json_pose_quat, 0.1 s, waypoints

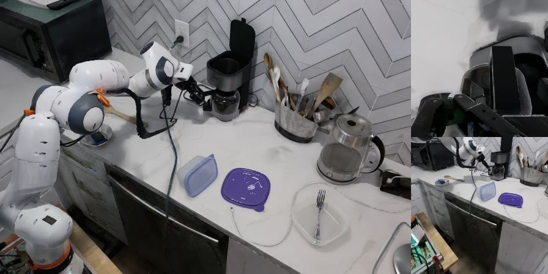R 797 96 111, 51 -36 -78, 56 83 -2, 75. Camera -45 -733 1055, 51 50 -70, 70 -72 0
{"arm": {"position": [0.797, 0.096, 0.111], "rotation": [0.311, 0.272, 0.905, -0.105], "gripper": 0.075}}

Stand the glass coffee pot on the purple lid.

{"arm": {"position": [0.804, 0.090, 0.115], "rotation": [0.328, 0.276, 0.898, -0.100], "gripper": 0.076}}
